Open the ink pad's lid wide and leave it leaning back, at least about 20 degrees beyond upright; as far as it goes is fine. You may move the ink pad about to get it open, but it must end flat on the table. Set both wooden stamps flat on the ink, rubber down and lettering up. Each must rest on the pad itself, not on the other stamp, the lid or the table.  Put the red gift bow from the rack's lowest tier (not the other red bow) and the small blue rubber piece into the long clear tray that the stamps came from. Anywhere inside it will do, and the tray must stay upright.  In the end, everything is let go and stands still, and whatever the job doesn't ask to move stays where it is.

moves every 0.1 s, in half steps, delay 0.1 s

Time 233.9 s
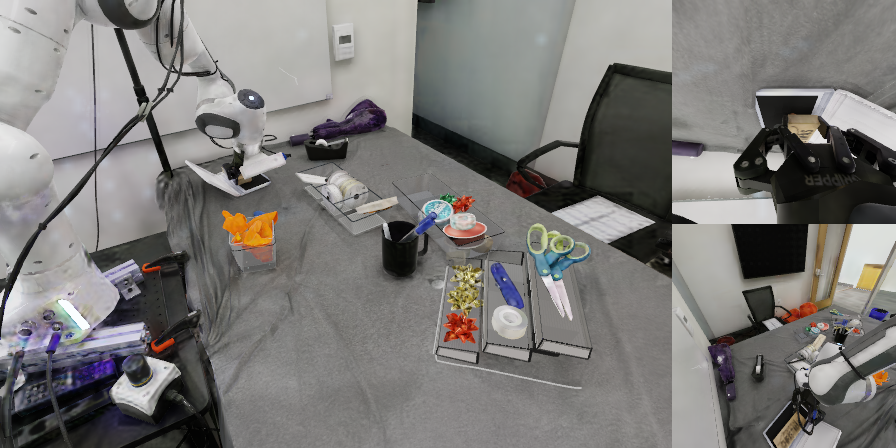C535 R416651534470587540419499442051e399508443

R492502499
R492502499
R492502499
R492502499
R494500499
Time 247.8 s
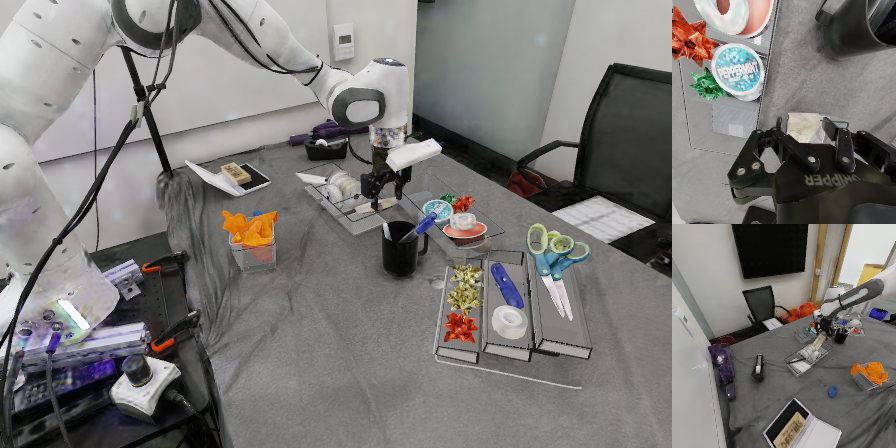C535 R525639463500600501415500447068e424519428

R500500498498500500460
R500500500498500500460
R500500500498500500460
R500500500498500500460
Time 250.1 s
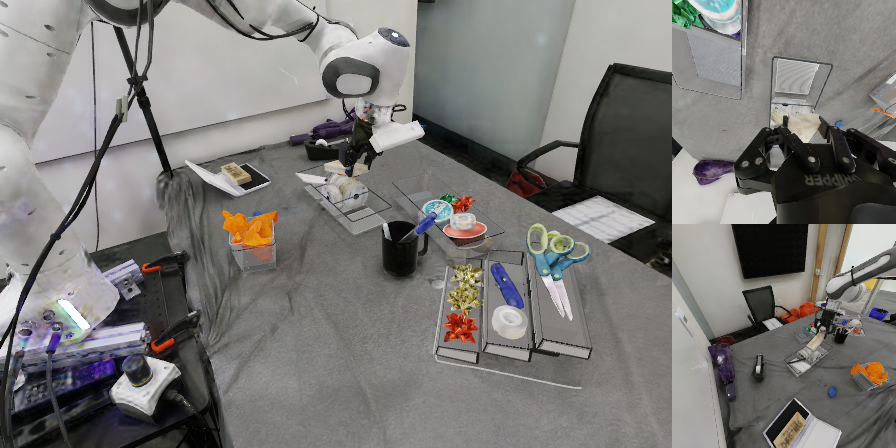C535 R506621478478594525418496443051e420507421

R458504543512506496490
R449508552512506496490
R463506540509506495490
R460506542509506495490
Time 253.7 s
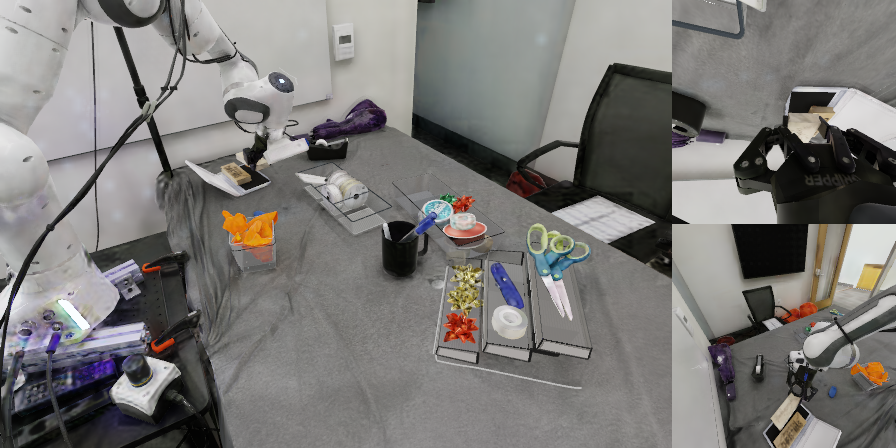C535 R431642537465584540422497438051e404508440

R530548512507508493490
R528542512507508495490
R530532512505508495490
R527526508505508495490
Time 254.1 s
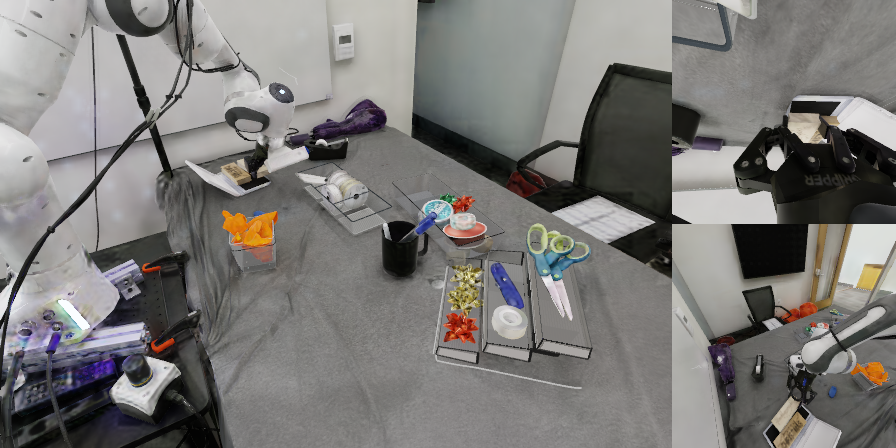C535 R431647537465584541421497438051e405511441

R525526504505506493490
R523526503505506493490
R518528499505506493490
R513530494503506493490
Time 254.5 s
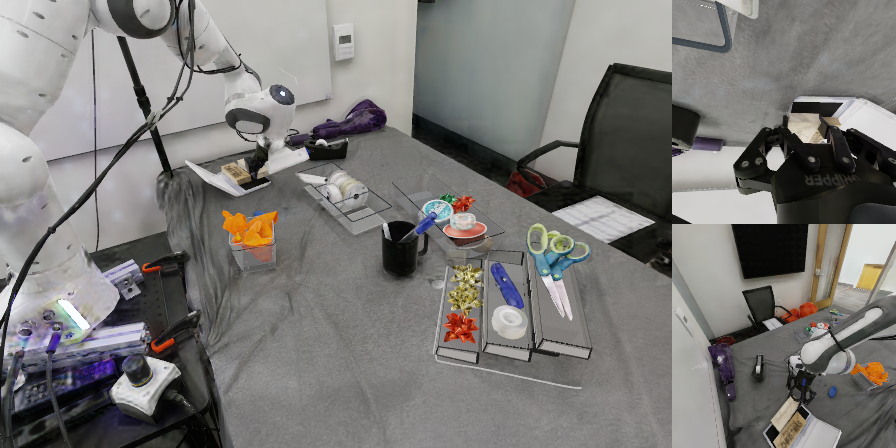C535 R431648537465584541421498438051e406512442

R511530492503506493490
R513526492503506493490
R515522492503506493490
R521516495503508493490
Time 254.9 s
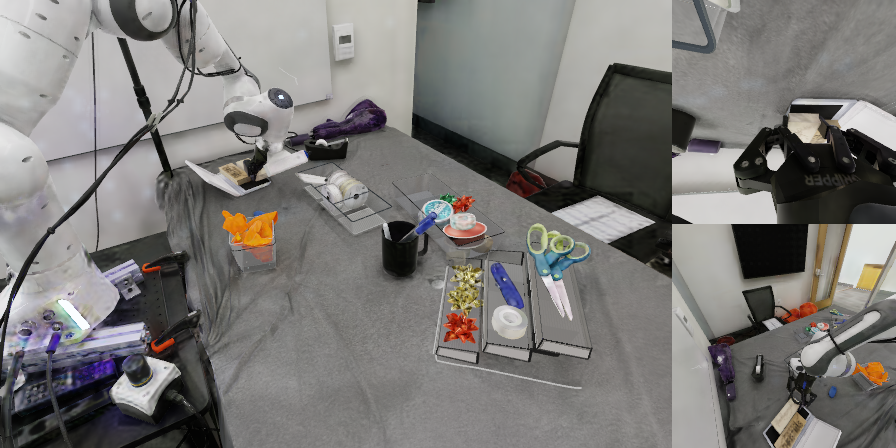C535 R430650537465584541421498438051e406513442

R524510496503508493490
R524510496503508493490
R524508496503508495490
R520508497503506495490
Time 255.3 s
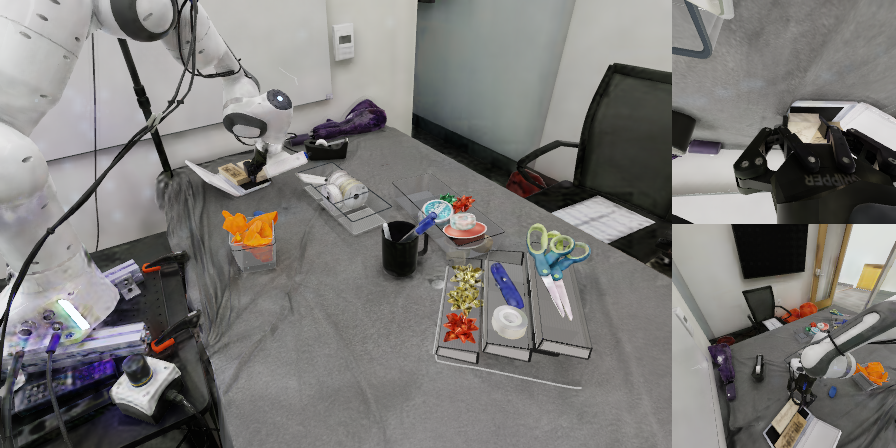C535 R430651537466584542421499439051e406513442

R516506498
R508504499
hold
hold
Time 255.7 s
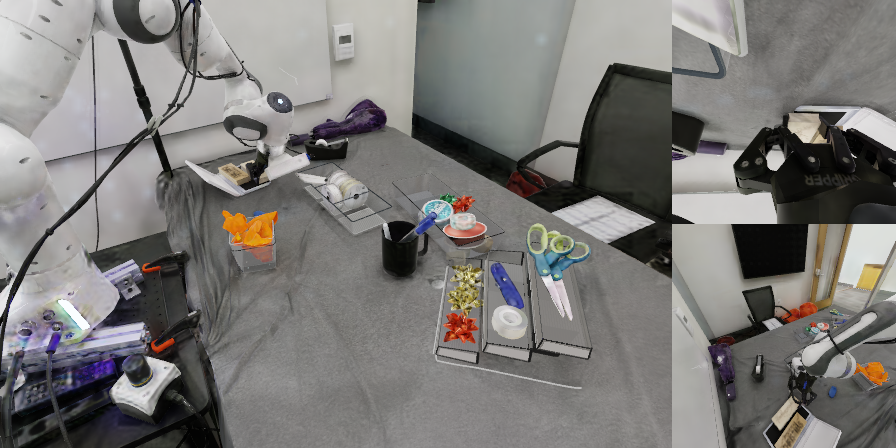C535 R433652536469584544419501441051e407514442

hold
hold
hold
R500500500500500500515
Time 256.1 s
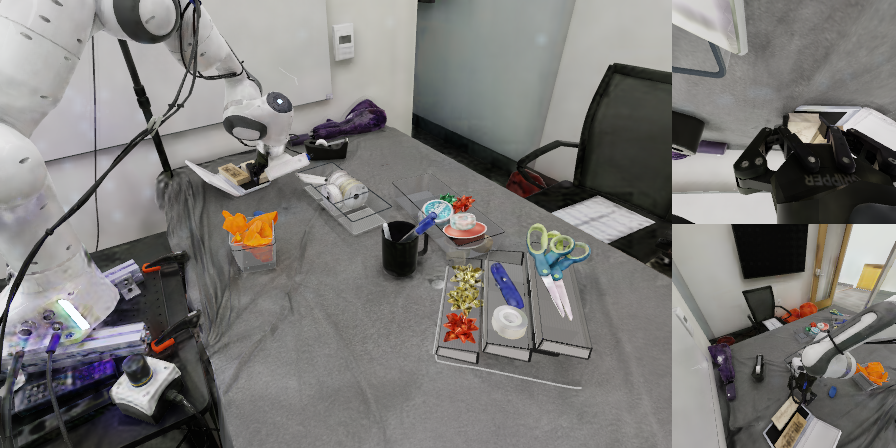C535 R433652536469584544419501441051e407514442

R500500500500500500515
R500500500500500500515
R500500500500500500509
hold
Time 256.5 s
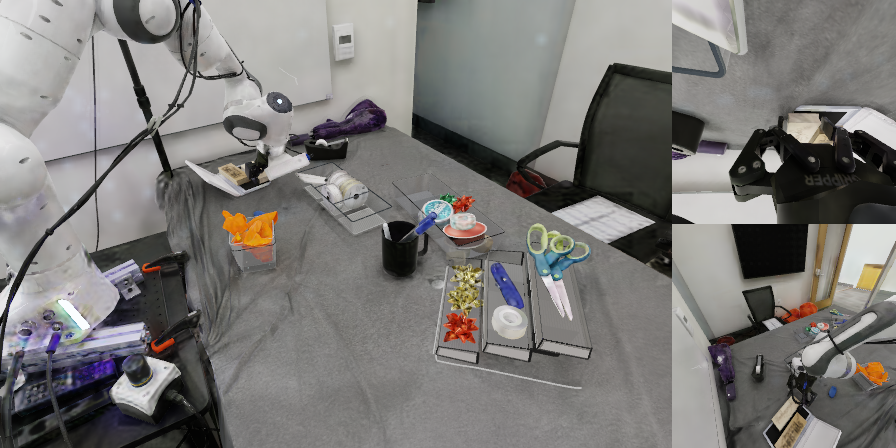C535 R433652536469584544419501441066e407513441

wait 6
R508476487
R517452475
R519424453491498493500
R516400433482494488500
R501392413471492482500
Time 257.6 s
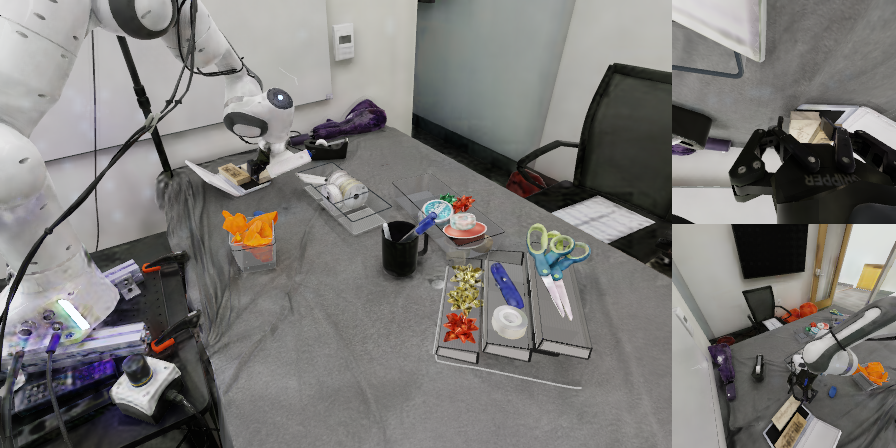C535 R436648534471585544419503441066e406510440

R485392401463492479500
R478416390463492479500
R478440382463494479500
R484462381467496483500
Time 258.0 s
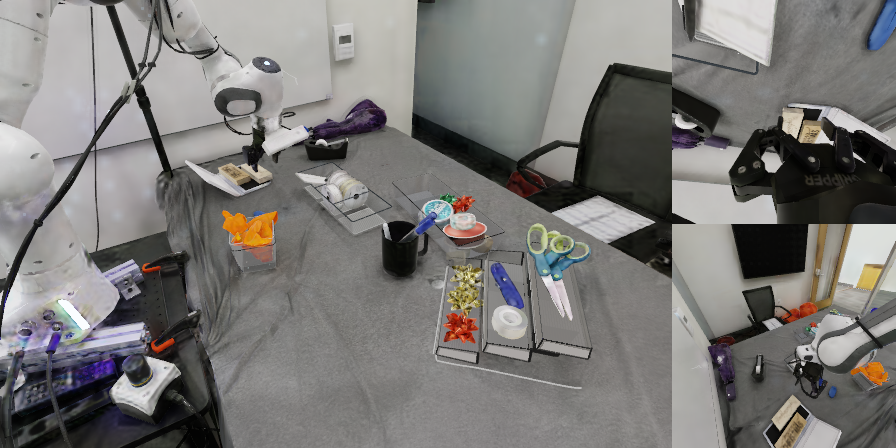C535 R437635524481593530424505436066e396499435

R494482380470500486500
R503492380474500486500
R507498382476500485500
R506496414482502488500
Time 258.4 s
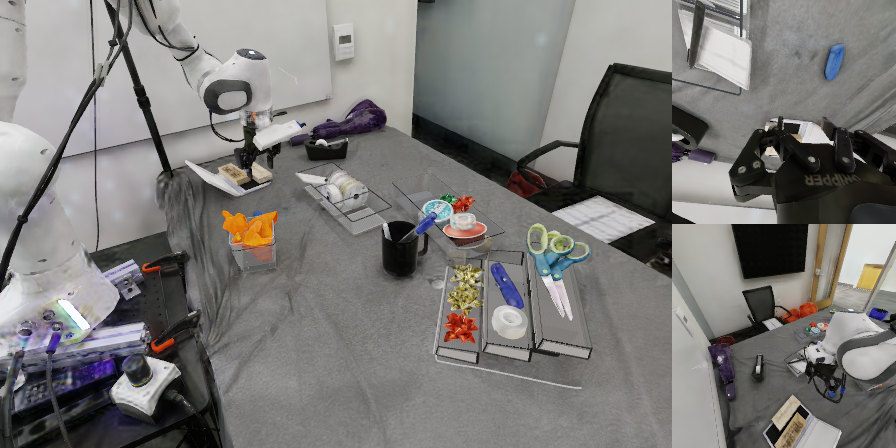C535 R437634508487598516426502432066e390492431

R504496419484502486500
R506496416484502484500
R508498404481500483500
R507520414484502484500
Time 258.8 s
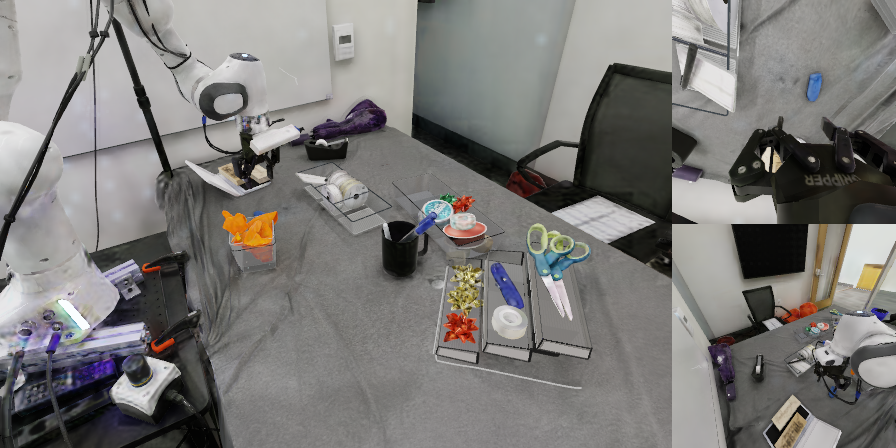C535 R438636496493599508428500431066e388490429

R506540428486502488500
R505542451490502489500
R506550471493504493500
R508552487495504493500
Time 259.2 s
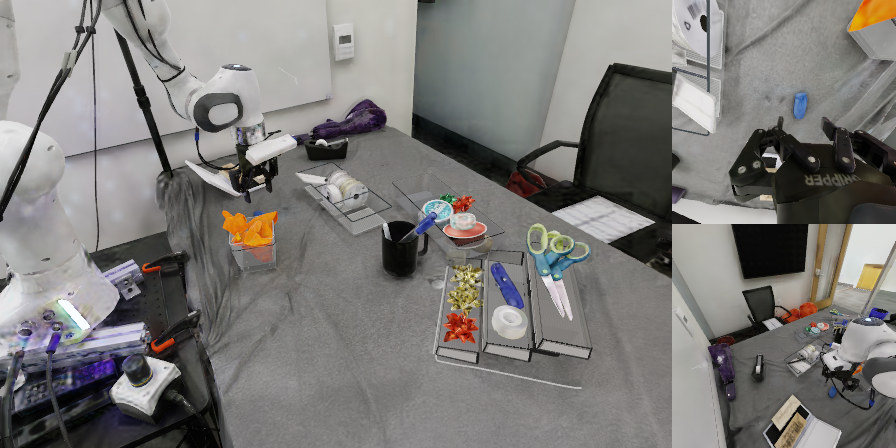C535 R438642486497600502429499430066e387490429

R510552497497504494500
R507544503
R505538507
R507530509
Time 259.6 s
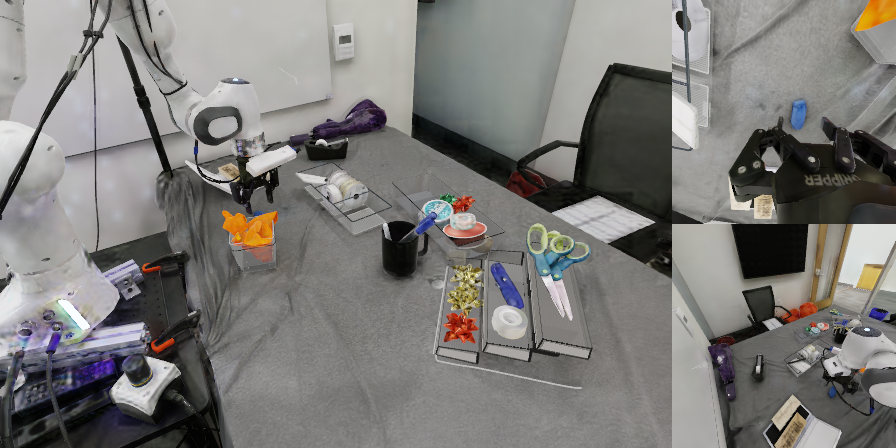C535 R438649483500600500429499430066e389493433

R510526511
R512522510
R512518510
R509516509
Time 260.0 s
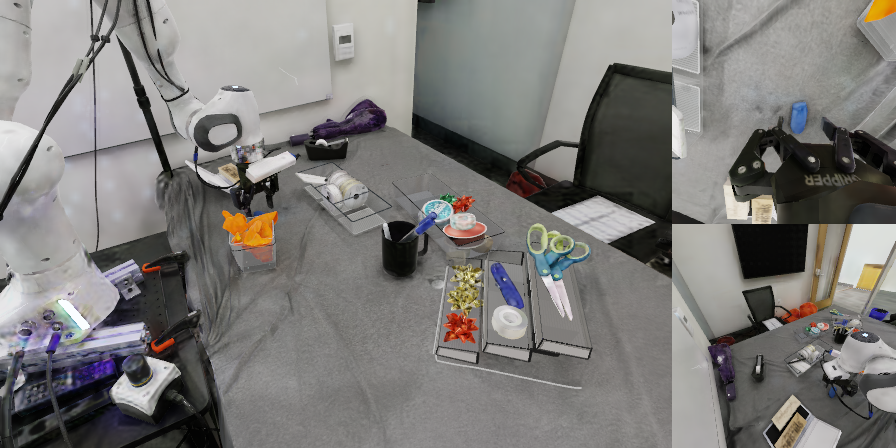C535 R438653483500600499428500430066e390496435

R509516507
R507518505
R507514507
R509508507
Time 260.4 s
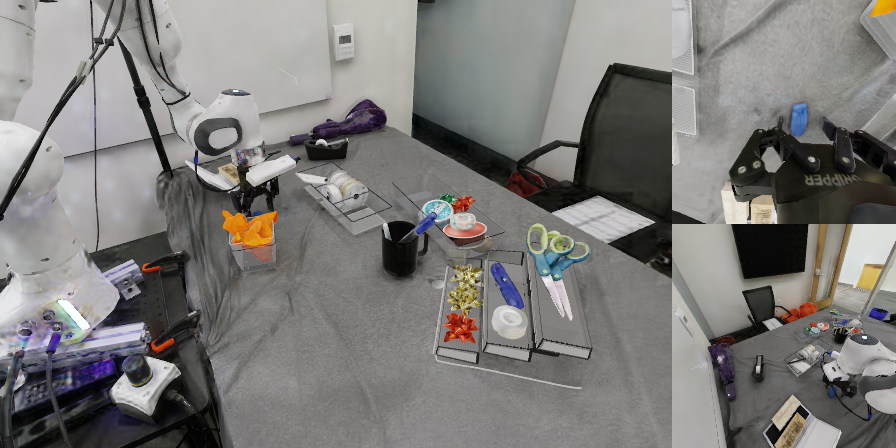C535 R437655483500600499428500431066e391497437

R509504509
R510502511
R510500511
R510500511
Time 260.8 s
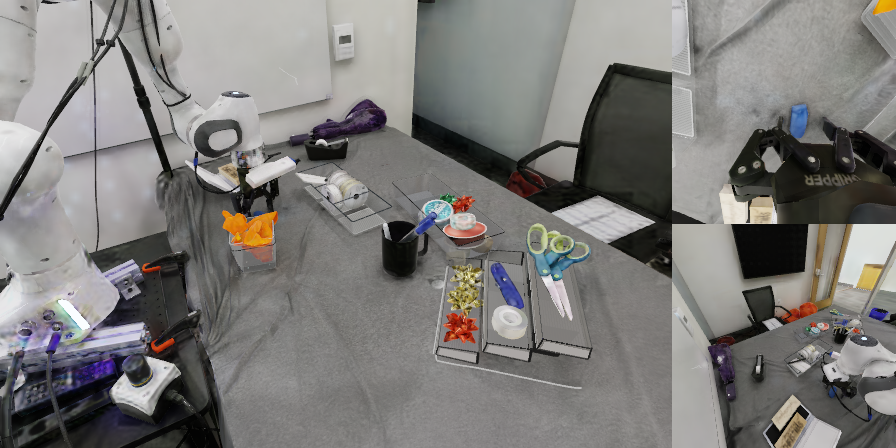C535 R437656483500600499428500431066e391497437

R509502507
R507502505
R502502502
hold
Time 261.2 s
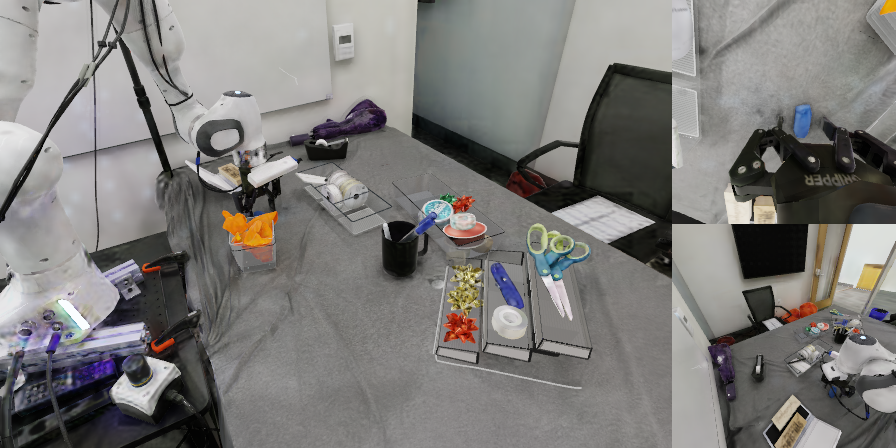C535 R439656484500600500427500431066e392498437

hold
hold
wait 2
R500498500500500500460
R500498500500500500460
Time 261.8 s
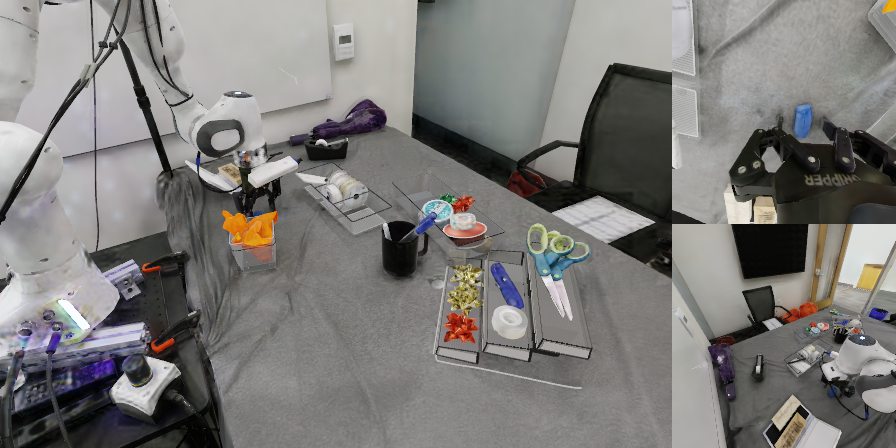C535 R439656484500600500427500431064e392498437

R500498500500500500460
R500498500500500500460
R500498500500500500460
R499502496500500500466
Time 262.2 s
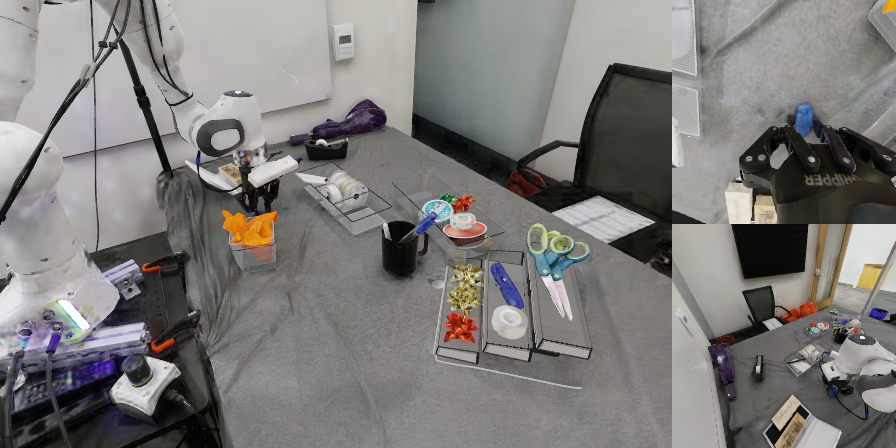C535 R439655484500600500427500431030e392498437

R497500494498500500475
R497498494498500500478
R497498494498500500478
R497498494498500500478
R497498494
R497498494
R497498494
R497498494
R499466494
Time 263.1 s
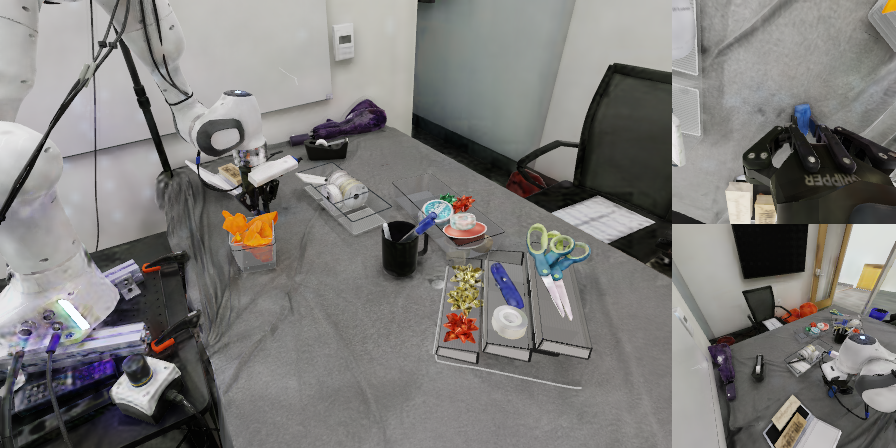C535 R439655484500600500427501431022e391497437

R501436494
R523402491500506502490
R542378486500510502490
R563368476500516502490
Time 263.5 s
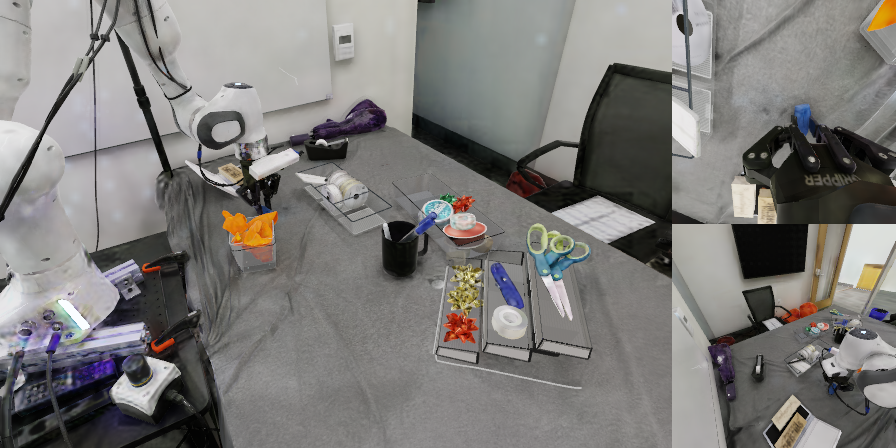C535 R442649484501600500427501431022e389494434

R577368472500520502490
R581396474500518502490
R582422478498516502490
R582446480498516502490
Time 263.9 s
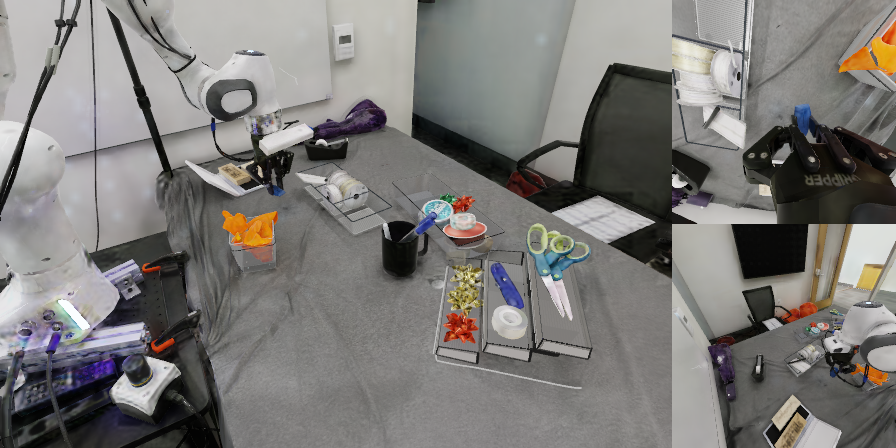C535 R454631480501600501423502437022e388487424

R588468481496514503490
R594482480496512503490
R600494481496510503490
R605502483496508501490
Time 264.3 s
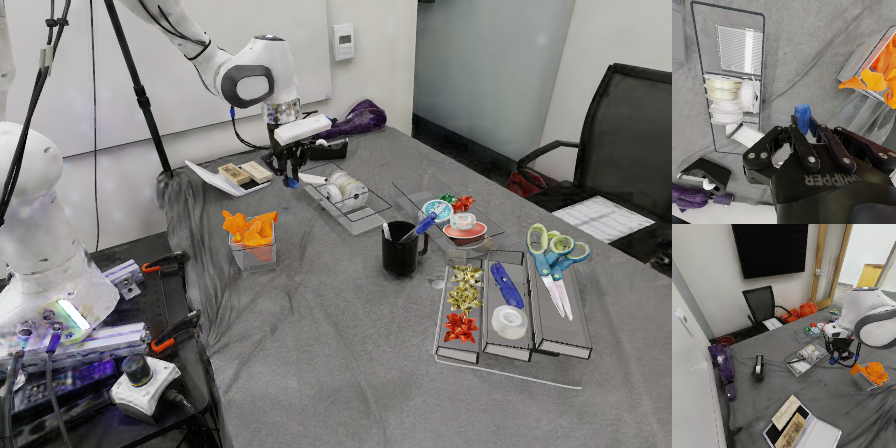C535 R465625476501600501418501443022e390487422

R607508484498508500490
R607510486498508502490
R607510488499508504490
R607508488501508504490
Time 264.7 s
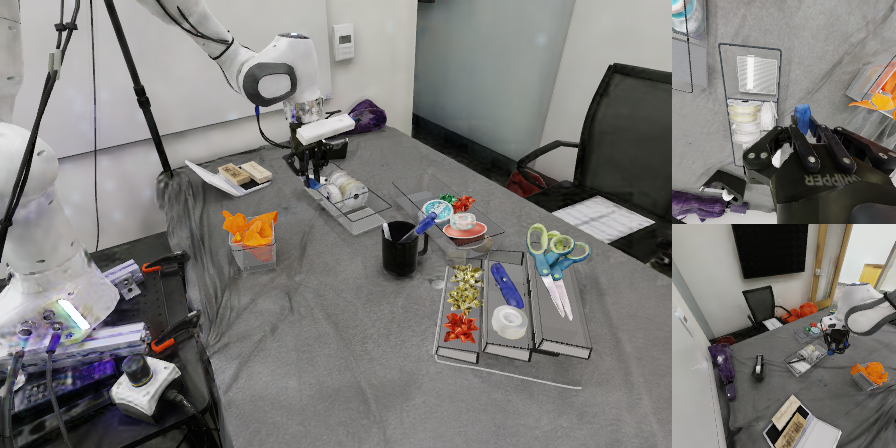C535 R480625472501600500415501447022e396490424

R608508490501508504490
R606520490501506504490
R604530493501506504490
R590536497500506502490
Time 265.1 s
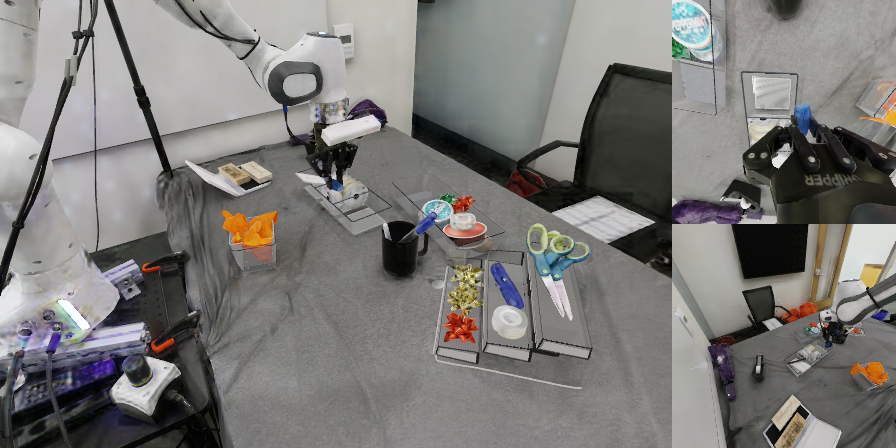C535 R494625468501600500413501451022e403496426

R567562502
R544584508
R524576513
R518578515
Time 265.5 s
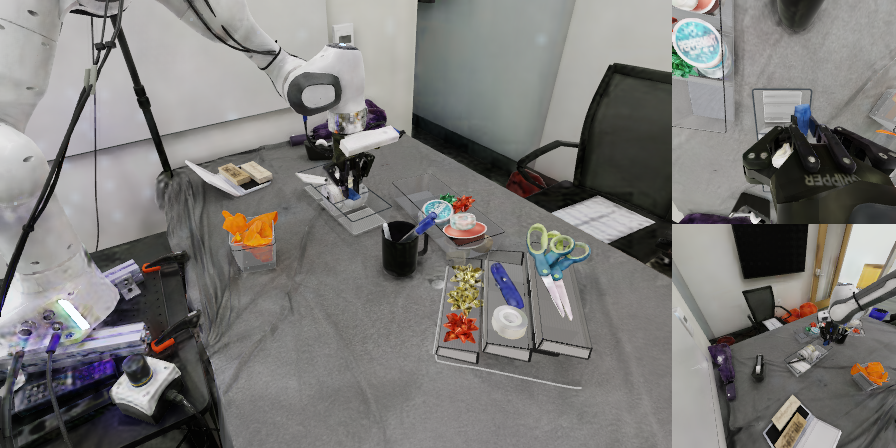C535 R503632466501600498411500454022e409503429

R519570517
R519562517
R518556515
R518548515
